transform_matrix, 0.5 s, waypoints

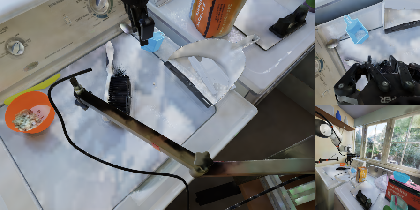R 494 -463 146, -2 -1 -100, -16 99 -1, 46. Camera 566 -62 533, -13 -44 -89, -96 28 0
matrix: -0.988 -0.155 -0.018 0.494 -0.155 0.988 -0.013 -0.463 0.020 -0.010 -1.000 0.146; gripper: 0.046

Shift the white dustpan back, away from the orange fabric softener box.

matrix: -0.868 0.497 -0.003 0.444 0.497 0.868 0.003 -0.438 0.005 0.001 -1.000 0.161; gripper: 0.047
